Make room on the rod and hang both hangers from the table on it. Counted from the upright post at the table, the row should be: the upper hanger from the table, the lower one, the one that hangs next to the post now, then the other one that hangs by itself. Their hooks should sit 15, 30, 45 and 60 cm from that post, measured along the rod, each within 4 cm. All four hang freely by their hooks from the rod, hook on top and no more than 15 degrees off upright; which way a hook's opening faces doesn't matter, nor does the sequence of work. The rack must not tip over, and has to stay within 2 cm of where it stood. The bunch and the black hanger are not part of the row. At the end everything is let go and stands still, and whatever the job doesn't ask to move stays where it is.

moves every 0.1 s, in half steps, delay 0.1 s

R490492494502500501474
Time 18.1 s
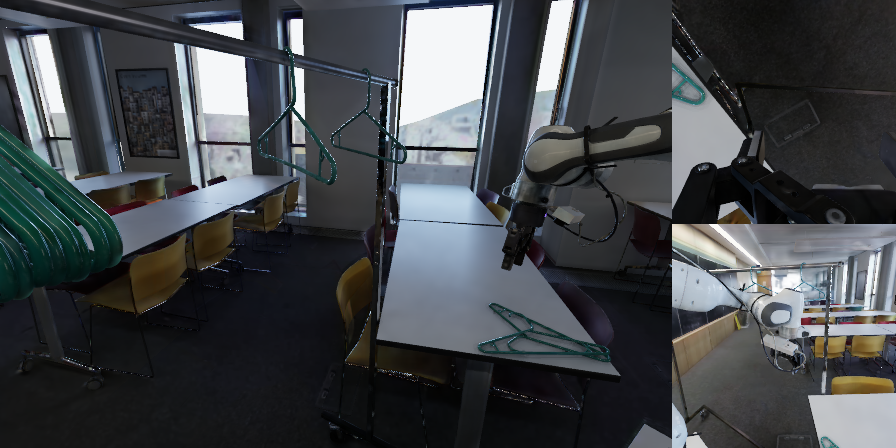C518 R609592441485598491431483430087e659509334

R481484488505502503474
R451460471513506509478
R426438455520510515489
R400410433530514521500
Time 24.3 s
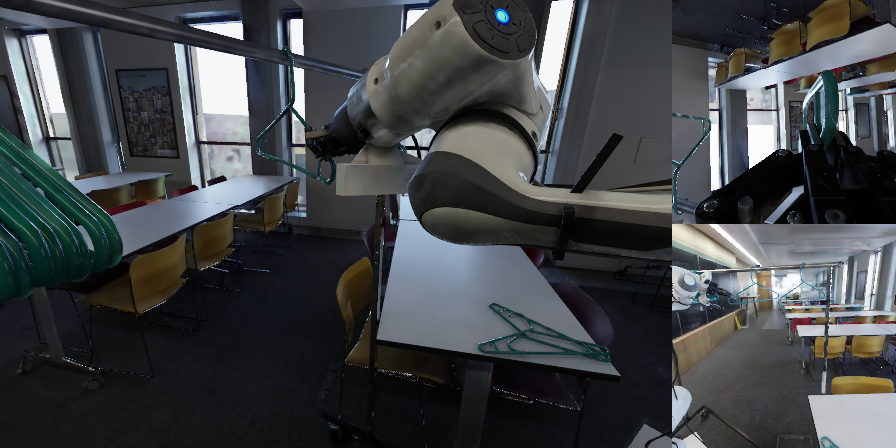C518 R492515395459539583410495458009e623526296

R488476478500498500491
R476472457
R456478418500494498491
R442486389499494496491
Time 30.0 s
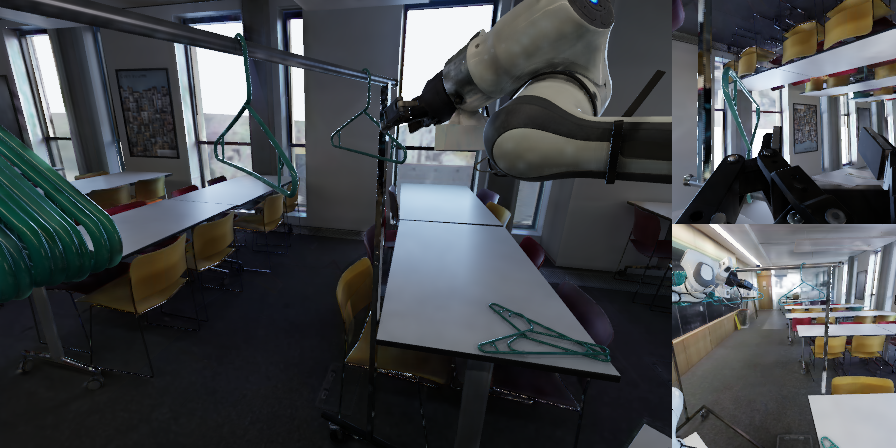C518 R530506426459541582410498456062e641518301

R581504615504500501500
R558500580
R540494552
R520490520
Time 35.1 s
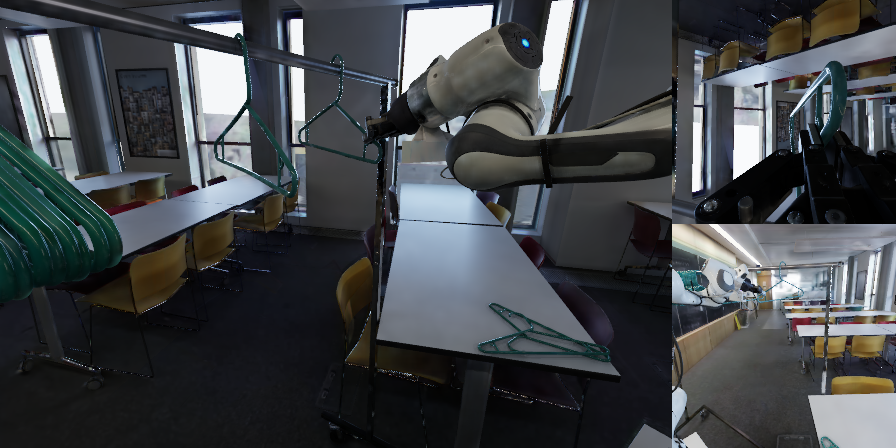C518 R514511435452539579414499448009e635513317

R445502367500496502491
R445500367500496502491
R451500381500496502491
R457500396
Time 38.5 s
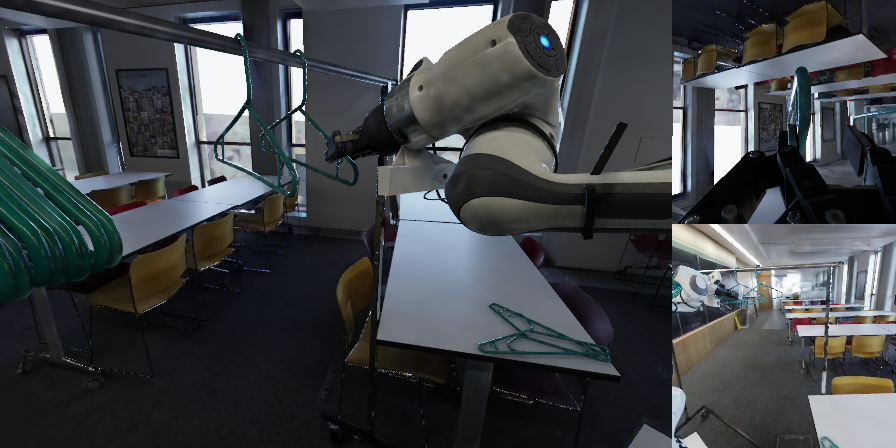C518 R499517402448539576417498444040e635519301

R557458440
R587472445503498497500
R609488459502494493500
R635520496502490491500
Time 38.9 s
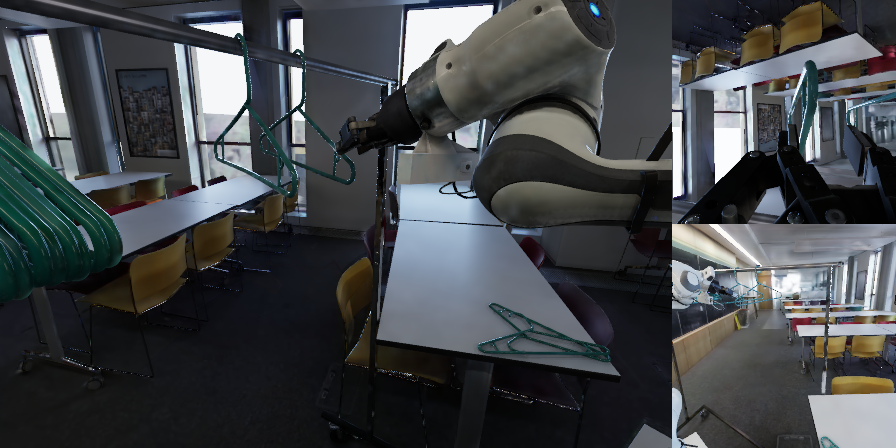C518 R505512394447540575418496443040e642519298

R650546528499486490500
R658568550499482490500
R658580559499480490500
R656586559499478490500
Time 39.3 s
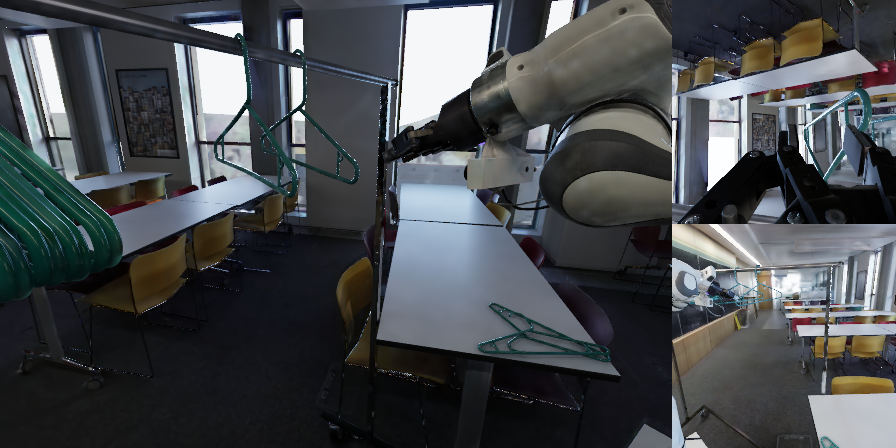C518 R526518398445545571420498439040e658521295

R655586555502476491500
R652586552502476491500
R651586550502476493500
R647586549500474494500
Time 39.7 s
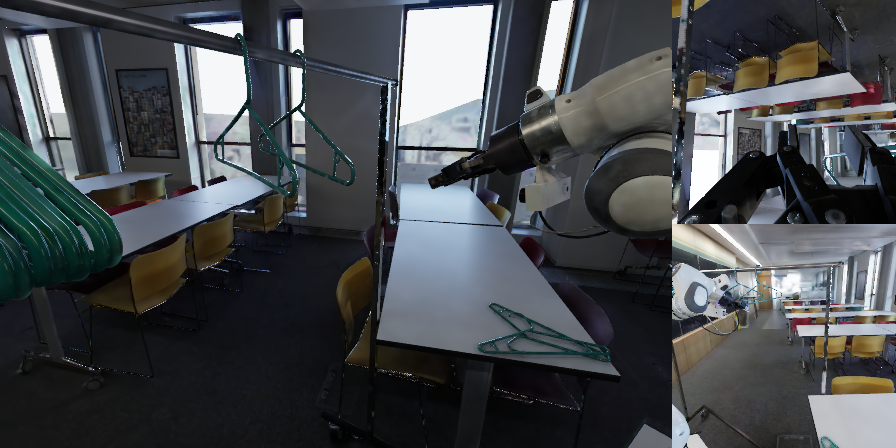C518 R549531409442550564426500433040e676523298

R644586548500474494500
R640588547501474496500
R636588548503474495500
R634590546503474495500
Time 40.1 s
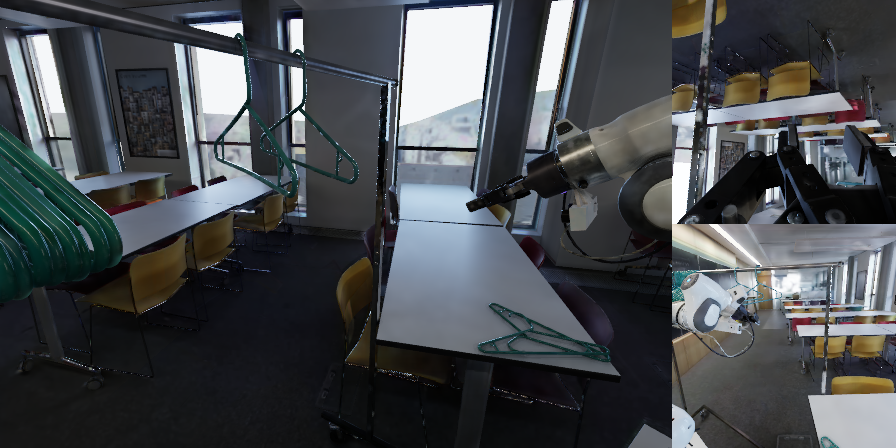C518 R571545418438554556433500426040e693528302

R632592549502474493500
R630594549502472493500
R628594550502472491500
R625594552502472491500
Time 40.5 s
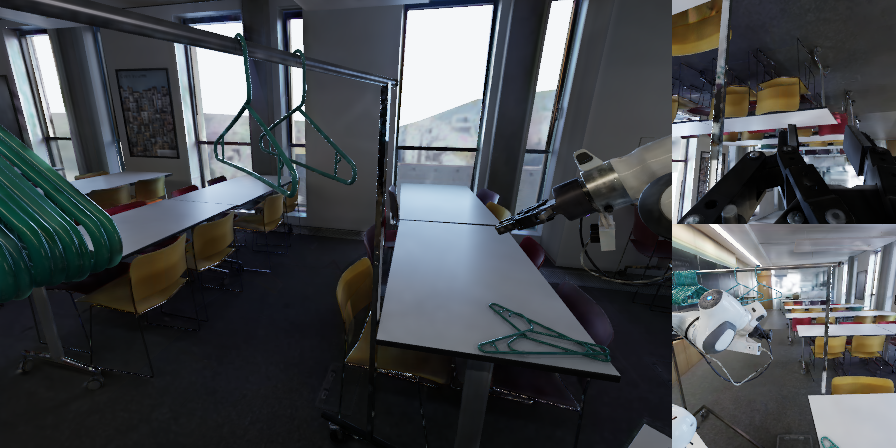C518 R592560428434558548441499419040e704536305

R622596555504474491500
R621598560504474491500
R620600564504474491500
R619602570503474489500
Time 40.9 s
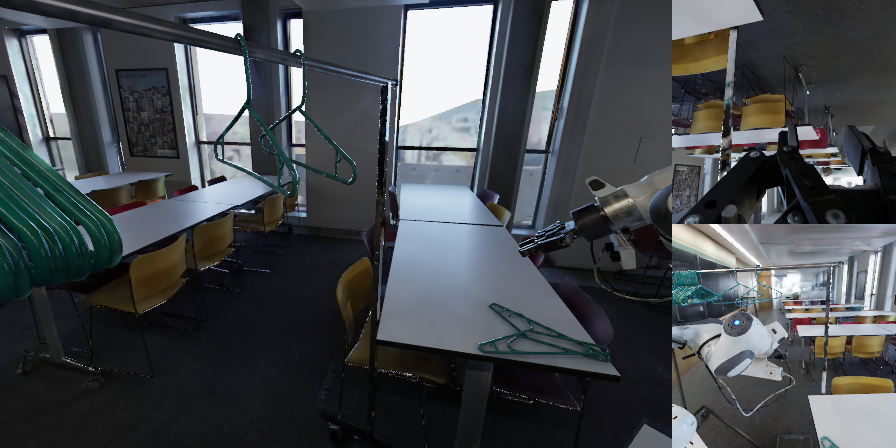C518 R610577435431561538450498413040e712542307

R621602578503474489500
R623608584502476485500
R626616589504476483500
R627624593503478479500
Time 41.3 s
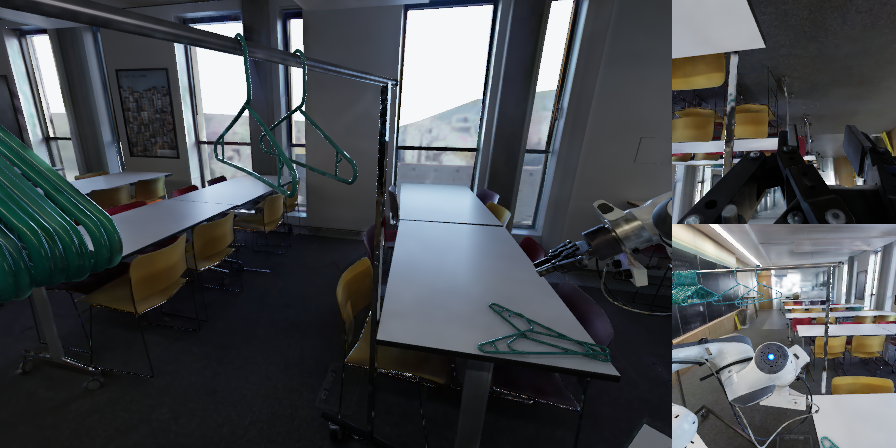C518 R627593443427562529461497408040e717546314

R630628595502478477500
R632630594502478475500
R634632594501478473500
R637632593501478471500
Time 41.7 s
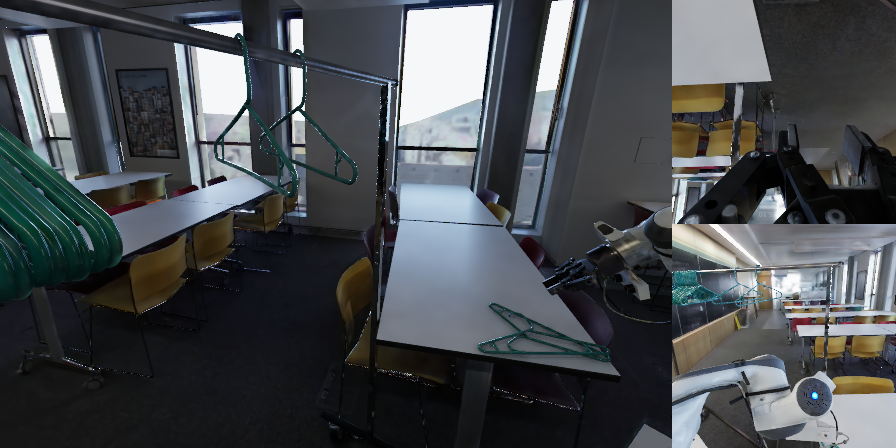C518 R643612453428566521470498405040e720546326

R639632590502478468500
R643632589502478467500
R646630586502478467500
R649626583499478465500
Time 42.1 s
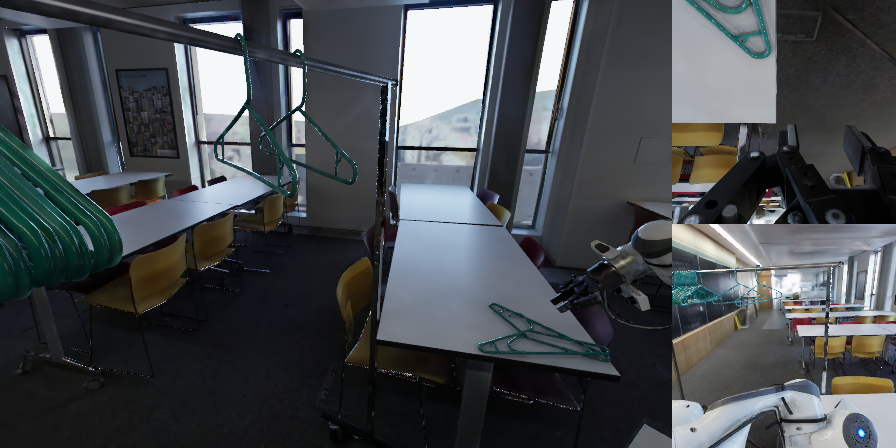C518 R660632463433573513479499402040e722549342

R651624583499478465500
R642608577500480467500
R628594572501482471500
R600566559502486477500
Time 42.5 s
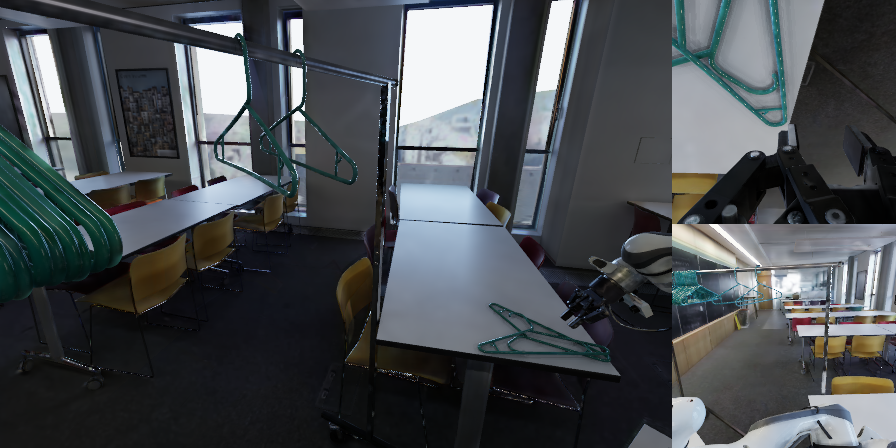C518 R677651471443582505488498401040e722553356

R578546548504490483500
R557526535505494488500
R544512528506494492500
R537504522507496494500
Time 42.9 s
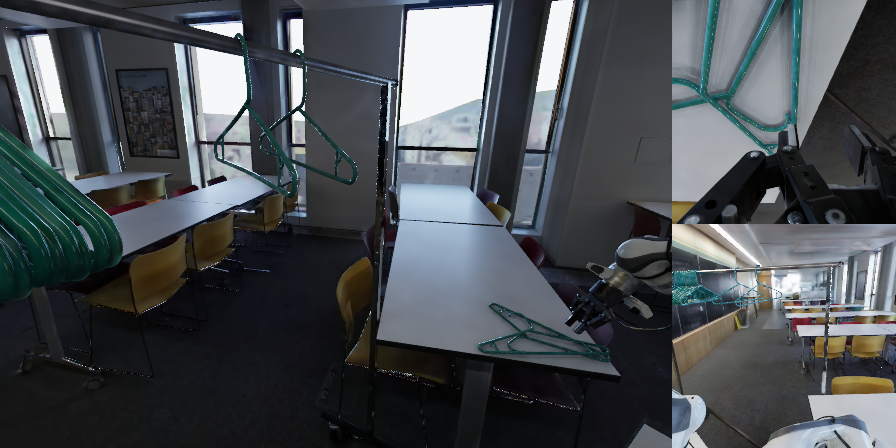C518 R685658475448585502492497400040e721556363

R532502521505496495500
R530502519504496493500
R528502520504496493500
R523502517505498495500
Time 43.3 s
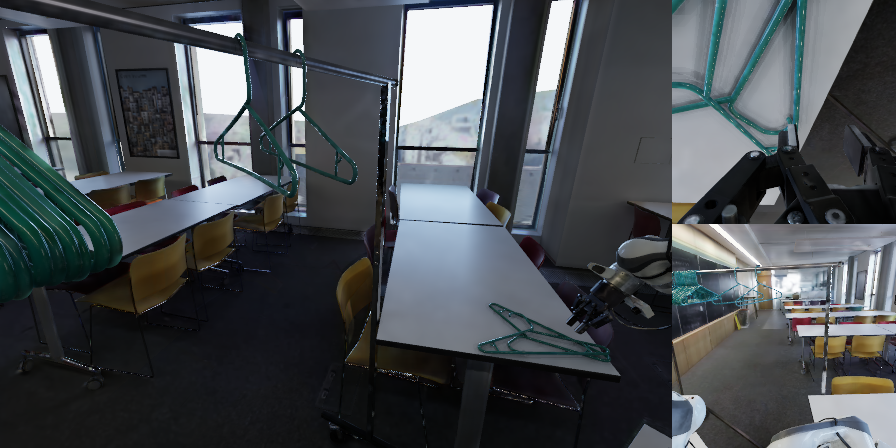C518 R687658476449586502492498400040e721557364

R515502511
R508502506
hold
hold
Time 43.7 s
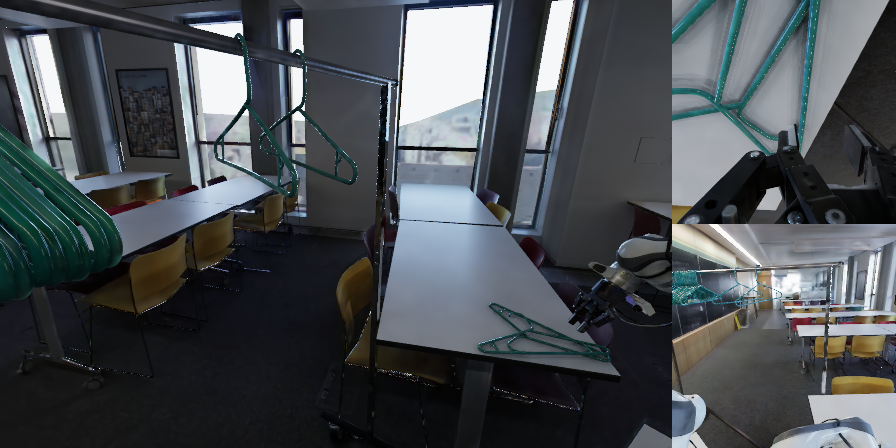C518 R689658478450587503493500400040e721557364

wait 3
R494516500
R487532499
R473570501
R460602506502500500500
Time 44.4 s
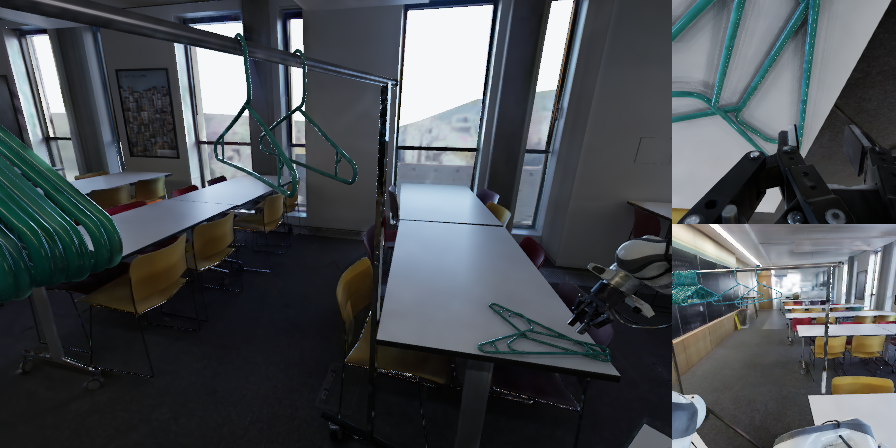C518 R689661478450587502494499400040e721559366

R454612508
R453610508
R467584507
R484560508
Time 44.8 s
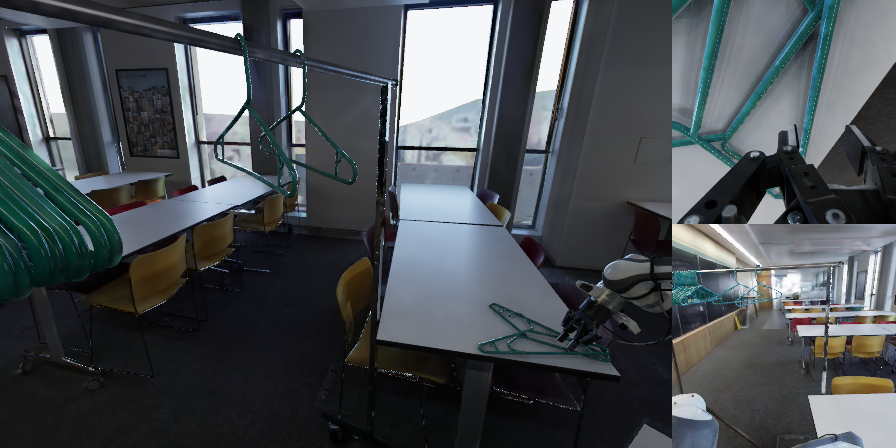C518 R683677477451587501497499400040e722565370

R498538509502506501500
R505524511502506501500
R505512511
R503504512
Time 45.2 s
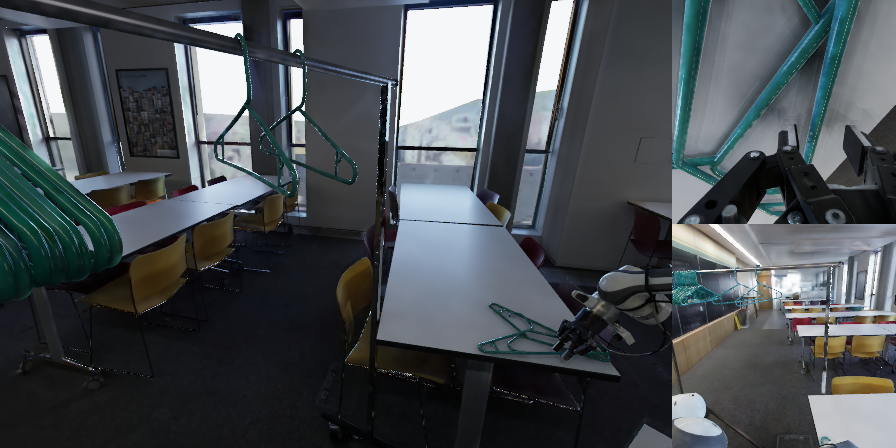C518 R682684477450586501496499400040e723570372

R501500512
R501498510
R501498510502504500460
R500498506502504500460
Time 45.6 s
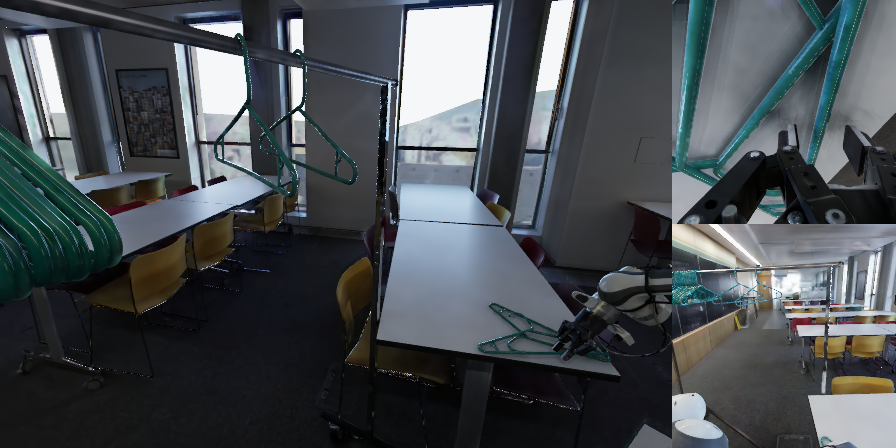C518 R682684478450586502496499400038e723571372

R499500504502502500464
R499500502500502498474
R498500499500502498484
R498500499498502499492
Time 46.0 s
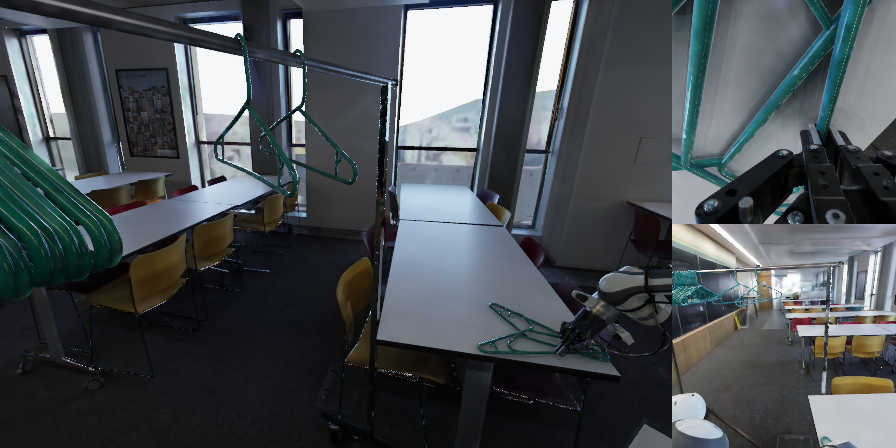C518 R682684479450586503495500400009e723571372

R500500498498502499492
R499500496498502500492
hold
hold
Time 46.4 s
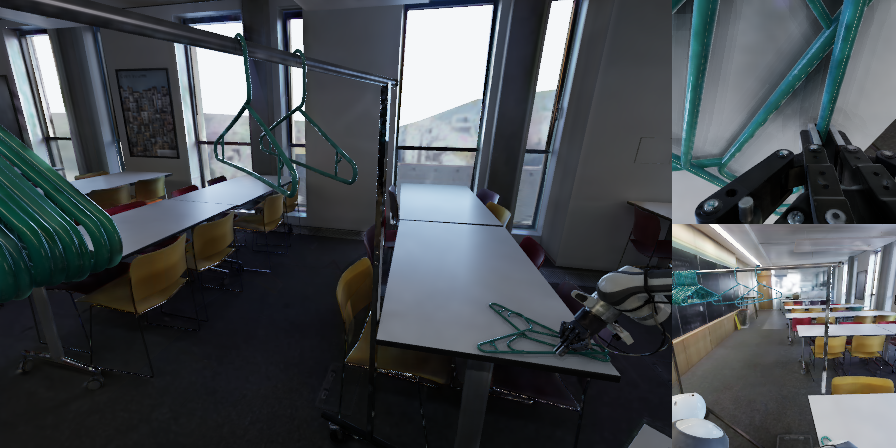C518 R682684479450586503494500400009e723571373

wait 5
R501490498
R501480498
R492450500501500498492
R482420503
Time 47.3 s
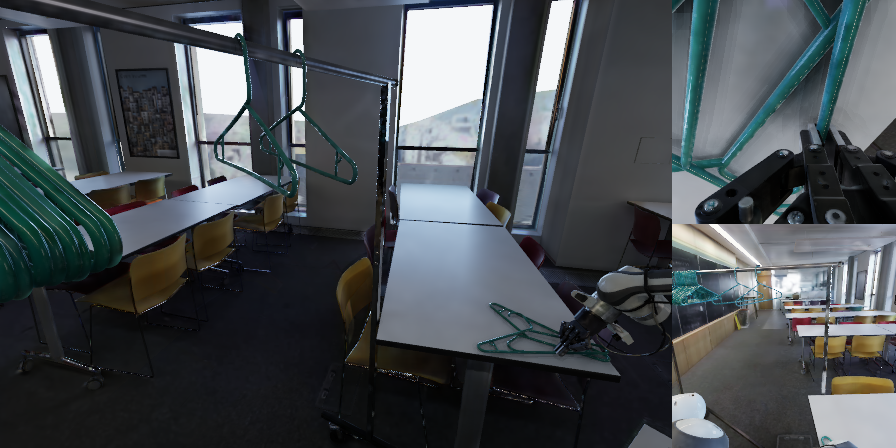C518 R682684479450586503493500400009e722570372

R453384504508500492492
R430360501511498487492
R406346497516500481492
R393342494519500477492
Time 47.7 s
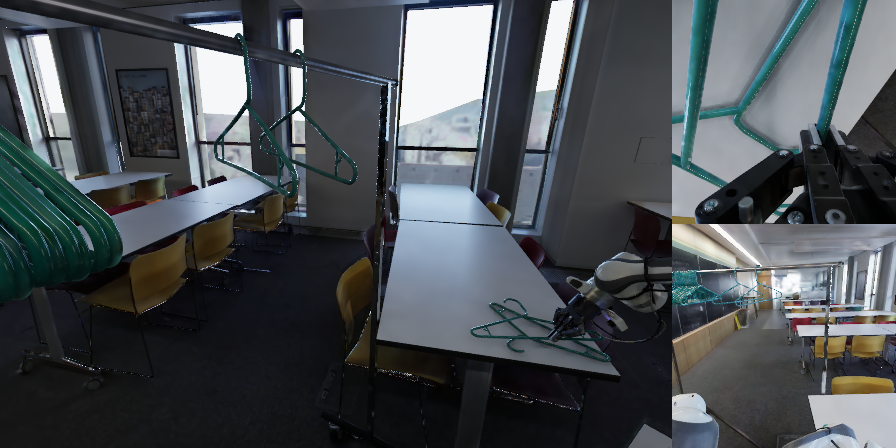C518 R674670483450586508492504400009e721564370

R388342490523502476492
R391344487525502475492
R397346485527504475492
R401348484527504477492
